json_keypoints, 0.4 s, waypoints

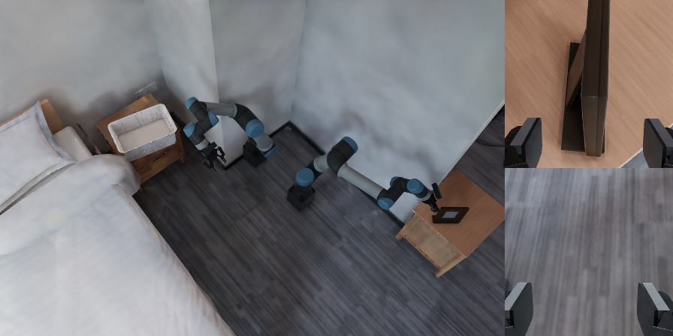R 505 -1 774, -15 67 -73, 99 6 -15, 57. L -301 978 653, -46 50 -74, 63 76 13, 55. Camera 1203 1055 2947, -33 -37 -87, -75 66 0
{"right": {"points": [523.4, -80.9, 861.6, 467.2, -3.3, 779.6, 543.6, 1.2, 768.1]}, "left": {"points": [-246.1, 918.5, 741.3, -277.2, 1007.0, 657.6, -324.5, 949.7, 648.1]}}

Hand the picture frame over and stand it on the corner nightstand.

{"done": true}
